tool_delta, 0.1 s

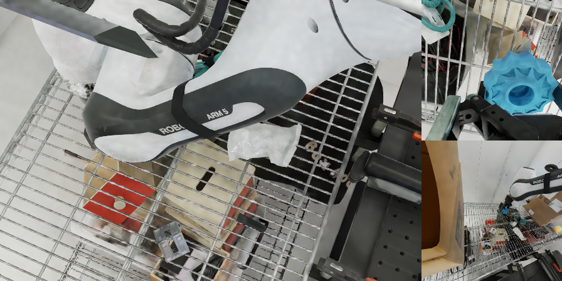R -149 785 368, 1 100 7, -17 7 -98, 82. Camera 845, 0 92 38, 100 0 0

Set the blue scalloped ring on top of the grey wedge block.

R501502500499501499460
